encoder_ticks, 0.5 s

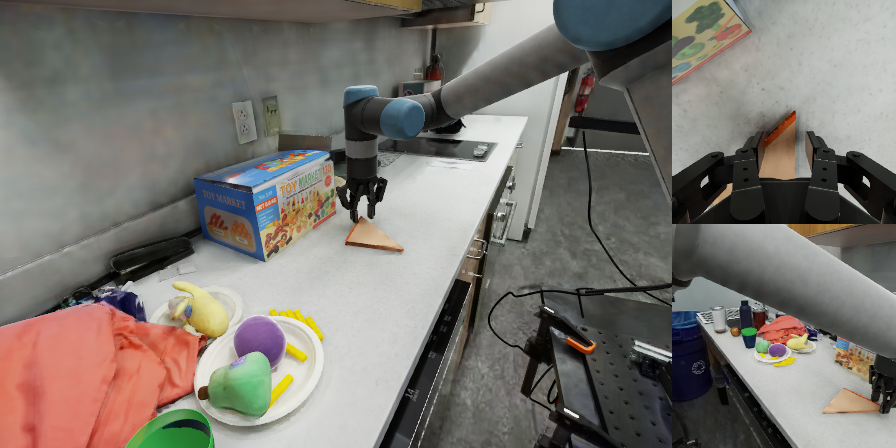R joints -216 -57 83 -116 -90 9, 634 -289 31, -1 1 -100, -70 -71 0, 38. Camera 422 457 402, 32 -83 -46, -94 -33 -5
-406,1402,2989,732,1024,2151,38

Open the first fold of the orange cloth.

-405,1403,2990,731,1024,2151,0
